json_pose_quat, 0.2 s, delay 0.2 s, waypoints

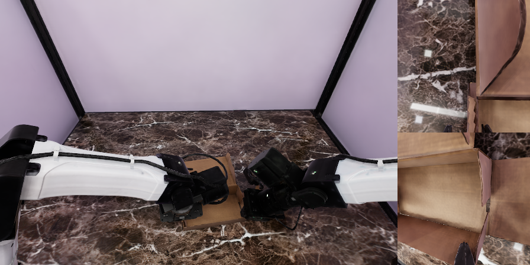R 194 -116 51, 21 44 -87, 12 -90 -42, 0. L 214 59 39, 39 10 -91, 16 -99 -4, 25. Camera -87 1 580, 76 0 -65, 0 -100 -1
{"right": {"position": [0.194, -0.116, 0.051], "rotation": [0.223, -0.967, -0.036, -0.115], "gripper": 0.000}, "left": {"position": [0.214, 0.059, 0.039], "rotation": [0.034, -0.975, -0.076, -0.204], "gripper": 0.025}}

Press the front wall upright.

{"right": {"position": [0.186, -0.110, 0.073], "rotation": [0.276, -0.955, -0.042, -0.098]}, "left": {"position": [0.218, 0.053, 0.079], "rotation": [-0.003, -0.980, -0.083, -0.183], "gripper": 0.026}}
